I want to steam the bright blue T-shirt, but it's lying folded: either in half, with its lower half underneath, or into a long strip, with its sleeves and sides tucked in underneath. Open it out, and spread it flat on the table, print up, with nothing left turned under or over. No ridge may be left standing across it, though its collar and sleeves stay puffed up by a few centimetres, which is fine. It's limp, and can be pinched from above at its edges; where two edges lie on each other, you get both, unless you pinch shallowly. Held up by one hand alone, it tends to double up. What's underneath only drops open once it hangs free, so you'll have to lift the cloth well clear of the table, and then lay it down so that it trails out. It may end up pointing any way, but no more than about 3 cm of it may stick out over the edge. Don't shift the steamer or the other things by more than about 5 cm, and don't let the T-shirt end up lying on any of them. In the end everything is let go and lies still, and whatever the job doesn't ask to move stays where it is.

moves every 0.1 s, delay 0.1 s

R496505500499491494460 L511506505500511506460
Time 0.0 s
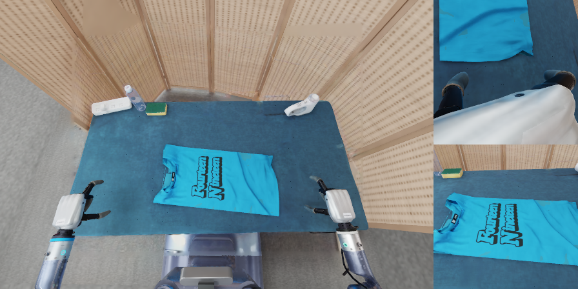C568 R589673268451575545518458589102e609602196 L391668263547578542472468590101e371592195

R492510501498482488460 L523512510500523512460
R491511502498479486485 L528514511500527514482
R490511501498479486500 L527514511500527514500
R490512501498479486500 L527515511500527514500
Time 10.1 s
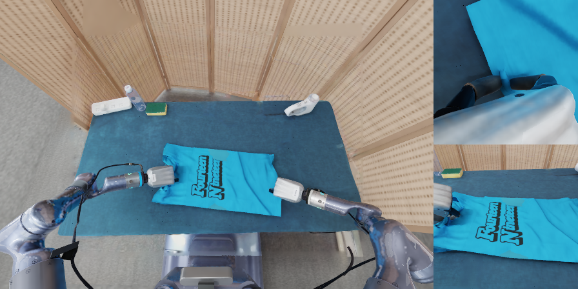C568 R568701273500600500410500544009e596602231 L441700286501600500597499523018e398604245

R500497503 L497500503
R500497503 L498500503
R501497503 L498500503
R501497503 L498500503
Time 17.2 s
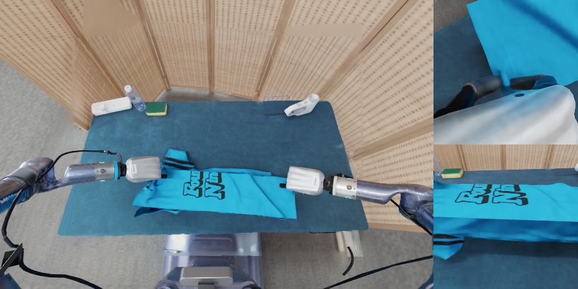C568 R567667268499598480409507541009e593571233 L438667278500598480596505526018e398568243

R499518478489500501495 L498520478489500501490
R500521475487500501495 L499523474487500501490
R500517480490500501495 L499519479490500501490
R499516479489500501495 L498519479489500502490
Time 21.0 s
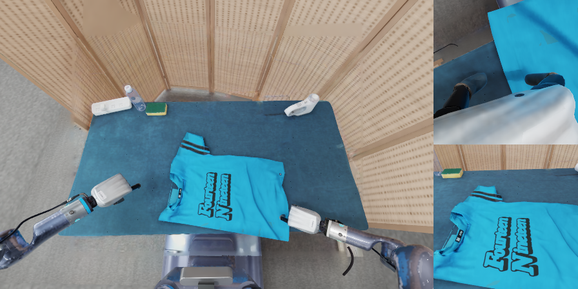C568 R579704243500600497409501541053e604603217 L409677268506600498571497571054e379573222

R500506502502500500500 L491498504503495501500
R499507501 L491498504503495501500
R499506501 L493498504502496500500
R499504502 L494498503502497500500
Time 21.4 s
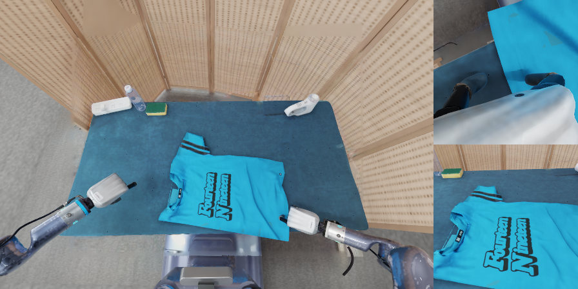C568 R579707243501600498409502541053e603606216 L406676269505600502566496575054e378573220

R499503501501500500500 L494497504502497501500
R499504501 L494498504502497501500
R499505501 L494498504502497500500
R499503502 L496499502
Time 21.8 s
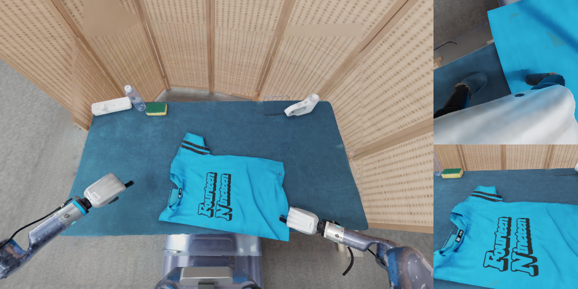C568 R580709243501600499409502541053e603607216 L403676270503600504564495577054e377573219

R498500502 L499499502
R498499502 L500499502
R499499502 L501498502
R499499502 L501498502
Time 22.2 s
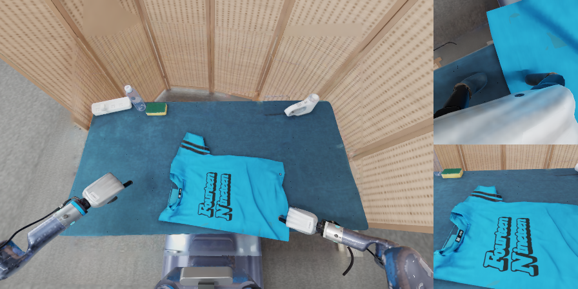C568 R579709243501600498409502541053e603608216 L403676270503600505563494577054e377574219

R499499502
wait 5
R499503501501500500500
R497505501
R496505500501500501500
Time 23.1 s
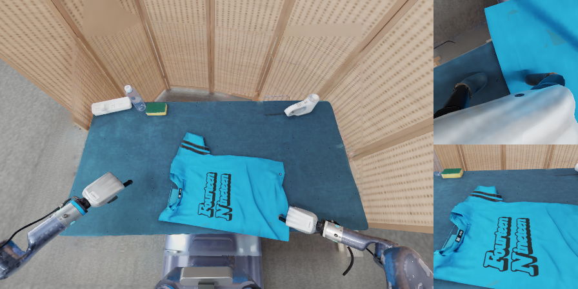C568 R579709244501600500409501541053e602609216 L403676270503600505563494577054e377573219

R499506500
R499507500
R498505499
R498504499
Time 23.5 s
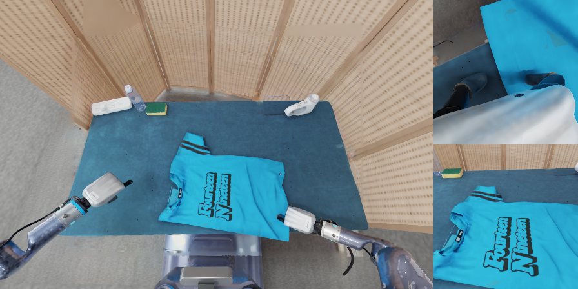C568 R578711244500600501409500541053e602612215 L403676270503600505563494577054e377573219

R500500500
R500500500
hold
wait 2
R500504500500500500460
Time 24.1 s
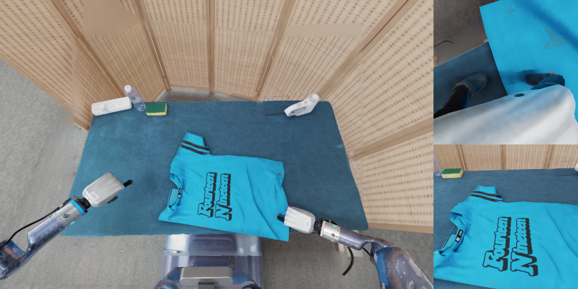C568 R578711244500600501409500541053e601613215 L403676270503600505563494577054e377573219

R500506500500500500460
R501508499500500500469
R499504499500500500486
R499502498
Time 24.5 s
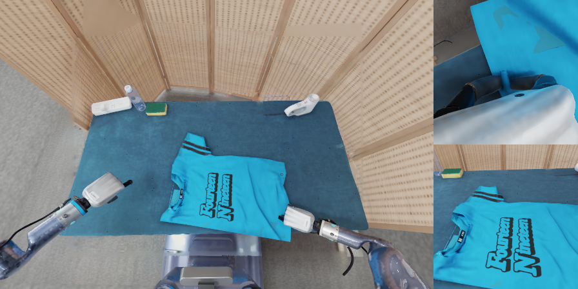C568 R578713245500600501409499541008e600616214 L403676270503600505563494577054e377573219

R500501498
hold
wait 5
R489497497499506500496
R478494494499512500496
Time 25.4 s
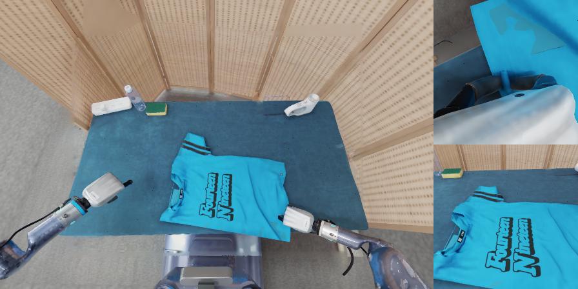C568 R576713244500600501410500544008e602613214 L403676270503600505563494577054e377573219

R474492495499515500496
R477491499499516500496
R478494501499516500496
R478497504500516500496
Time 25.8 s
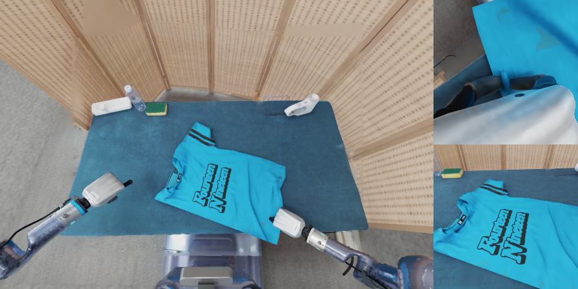C568 R565711241501600500421501561008e606605210 L403676270503600505563494577054e377573219

R477499506500516501496
R477499508500517501496
R476499510499517501496
R476499511499517502496
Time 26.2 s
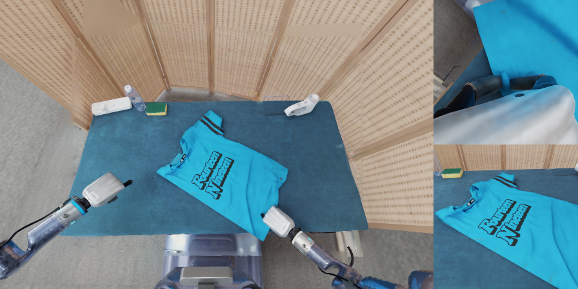C568 R555711244502600500435501576008e607607203 L403676270503600505563494577054e377573219

R476499514500516502496
R476500516499517502496
R476499519499517502496
R475499520499517503496
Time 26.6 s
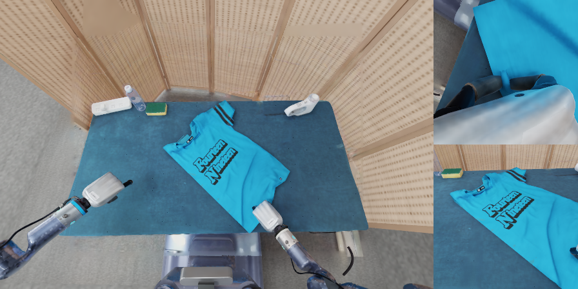C568 R546711250503600500452501588008e604616196 L403676270503600505563494577054e377573219

R476500520499516503496
R480500520500515503496
R485500517500512502496
R488499514500509501496
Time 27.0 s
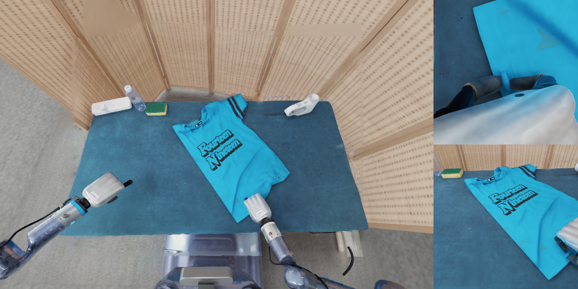C568 R537711257501600500469501595008e597627195 L403676270503600505563494577054e377573219

R490499512500507501496
R493499510500506501496
R495500508500505500496
R497500507500505500496
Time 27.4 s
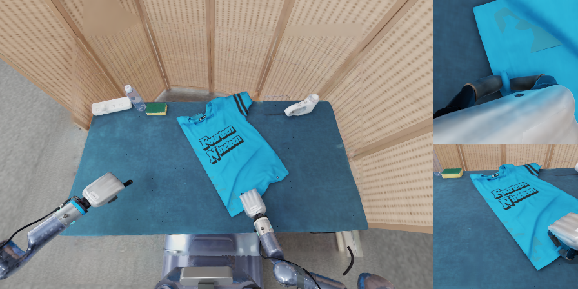C568 R533710261500600500476500597008e592633197 L403676270503600505563494577054e377573219

R498500507500504500496
R498501507500504499496
R498501506500504500496
R498500505500504500496
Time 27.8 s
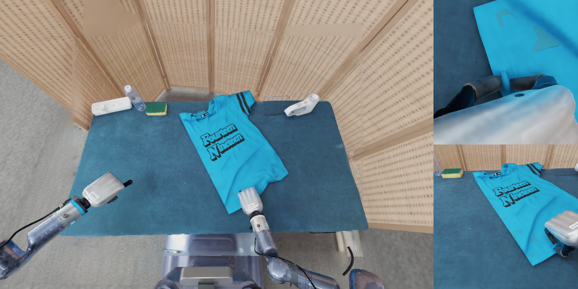C568 R531711263500600500480500598008e590635198 L403676270503600505563494577054e377573219

R501500503
R502501502
R504501501
R503500501
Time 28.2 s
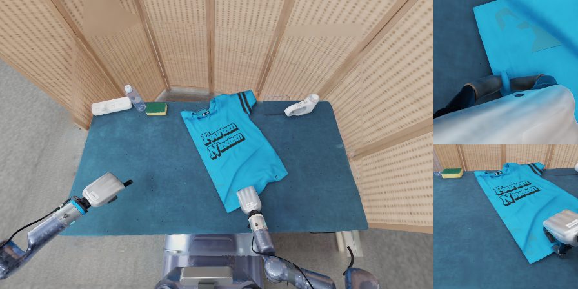C568 R530711263500600500481500598008e588636199 L403676270503600505563494577054e377573219

R503500501
R503500501
R503500501
hold
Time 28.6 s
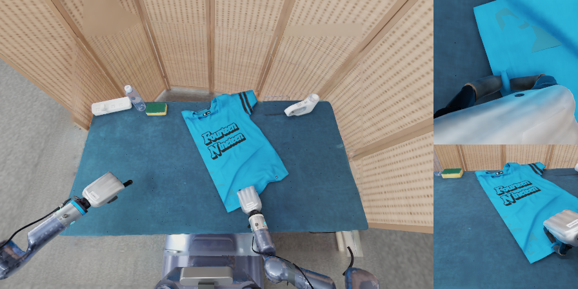C568 R531710264500600500482500598008e588636199 L403676270503600505563494577054e377573219

hold
hold
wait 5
R486500507500504500496
R473500514500508500496
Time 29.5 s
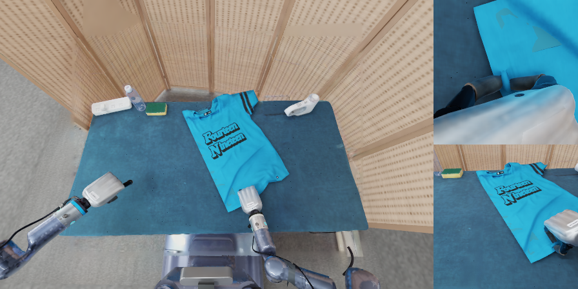C568 R530711265502600500485501599008e585638200 L403676270503600505563494577054e377573219

R473499511500506502496
R473499510500506502496
R470500512499508500496e460515522
R472499508499506501496e468509524
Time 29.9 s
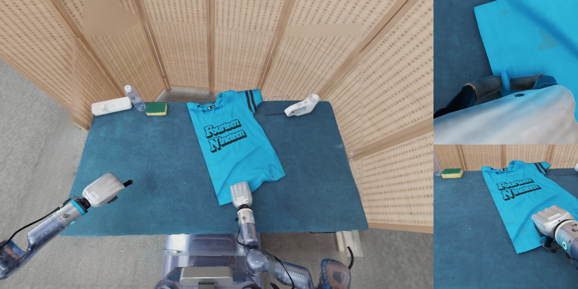C568 R519711270501600499496501600008e572644207 L403676270503600505563494577054e377573219

R471499506498506501496
R468500507496509500496
R472498506497505500496
R473497504497504498496
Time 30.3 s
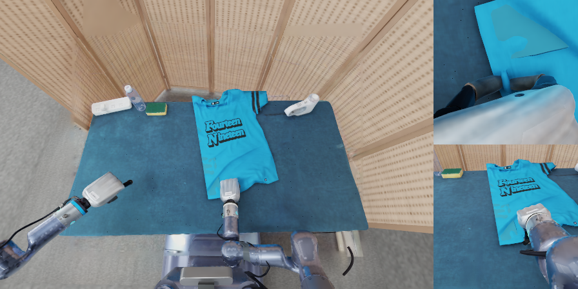C568 R508710273499600495506505600007e555641226 L403676270503600505563494577054e377573219

R468500502496508500497e437464548
R474498502497505499497
R476498501497505498497
R473500499496507500497e450471512
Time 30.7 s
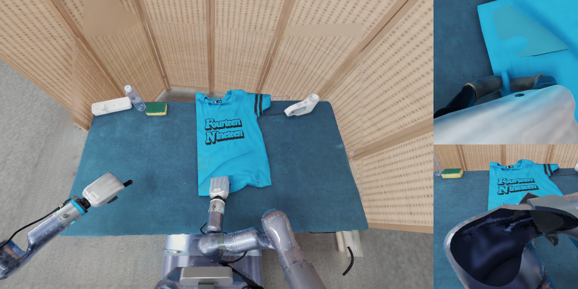C568 R498711274497600491519510598007e536631239 L403676270503600505563494577054e377573219

R472499497496505500497
R484500498498502500497
R487501497498502500497
R486502497497503500497e476485498
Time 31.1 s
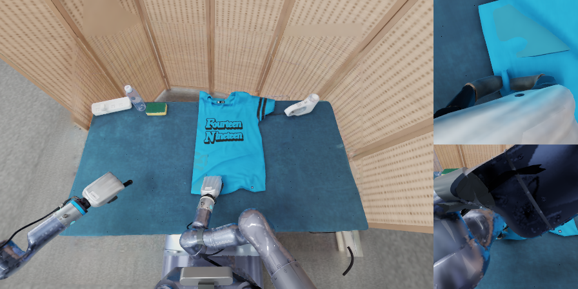C568 R490710274496599487525513596007e522623240 L403676270503600505563494577054e377573219

R485501497498503501497
R488500498499502501497
R491501498499501500497
R492501497498501500497
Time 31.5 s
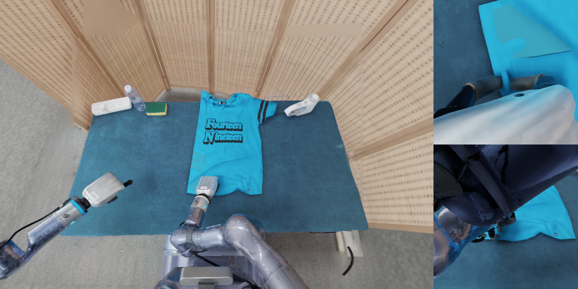C568 R485710274495599485529515594007e515618239 L403676270503600505563494577054e377573219

R492501497498501500497
R492502498499502500497
R492502498
R495501498
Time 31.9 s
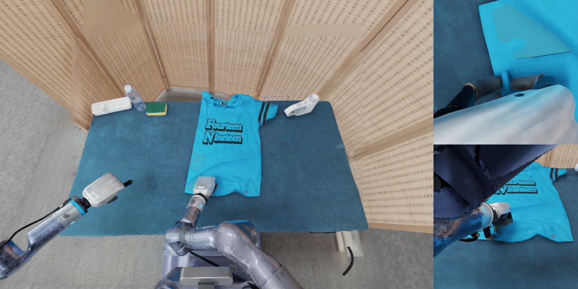C568 R482710273494599484532517593007e510616237 L403676270503600505563494577054e377573219

R498501499
hold
hold
R503495500500498500540
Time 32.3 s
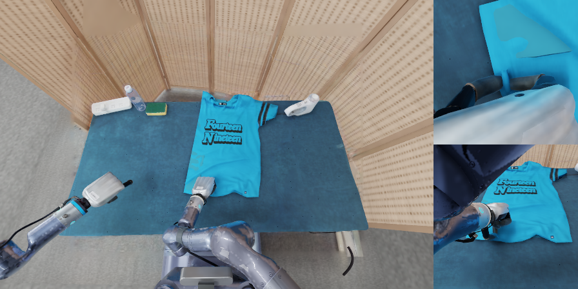C568 R482710273494599484532517593007e509614238 L403676270503600505563494577055e377573219

R506489501501496500540
R518480506504491500540
R528473508505485499523
R536477510505480498511e531470528
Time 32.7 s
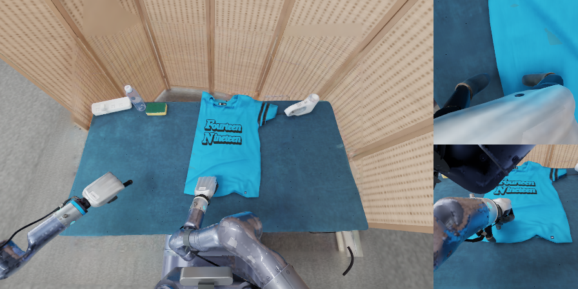C568 R488703273496599487519514597052e516608244 L403676270503600505563494577055e377573219

R537483510505477500505e533473524
R538489506504475499500
R537492505503475499500
R536494505503474500500
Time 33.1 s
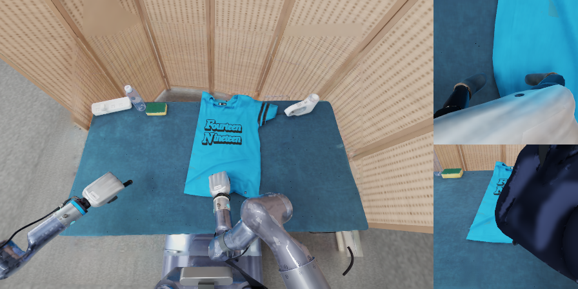C568 R502698276499600492484508598053e530598253 L403676270503600505563494577055e377573219

R536495504503474500500
R537497503502474500500
R537500502502475500500
R539504502502475499500
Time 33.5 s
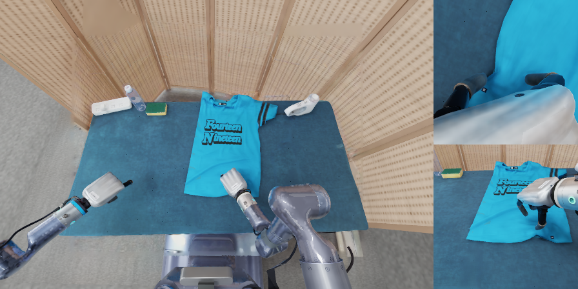C568 R517696278500600497450503586053e546594256 L403676270503600505563494577055e377573219

R538508502501474500500
R540510502501473500500e540502494
R541511501501473499500
R541513500501475499500
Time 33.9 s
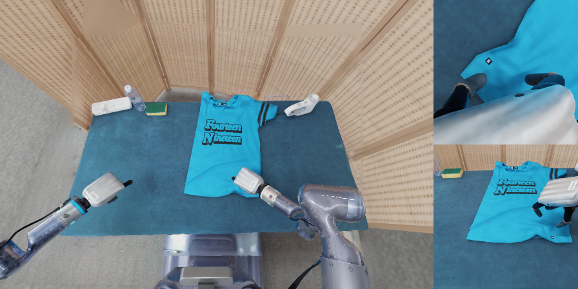C568 R532699280499600498422500562053e561596254 L403676270503600505563494577055e377573219

R539515500501475499500
R534524497500479499500
R530532495501483499500
R516522493500491500500
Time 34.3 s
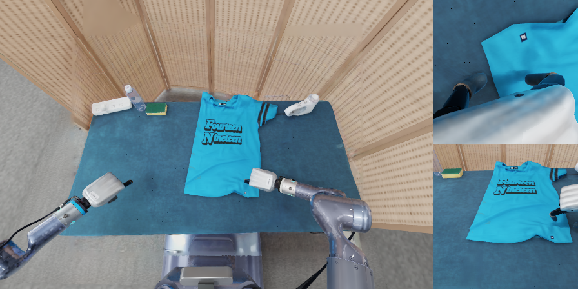C568 R547707282500600500407500537053e570606249 L403676270503600505563494577055e377573219

R504508493499497500500
R499501498
R500501498
R500502497
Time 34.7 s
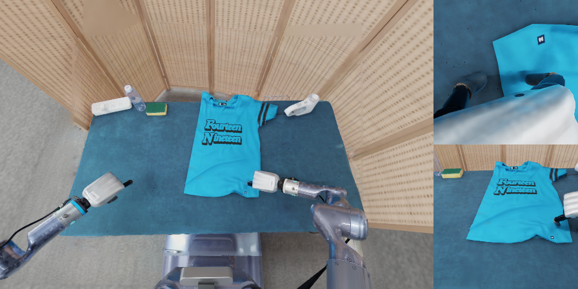C568 R548709281499600499406500535053e573612246 L403676270503600505563494577055e377573219

R500501498
hold
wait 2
R501503499
R502506499501500499500
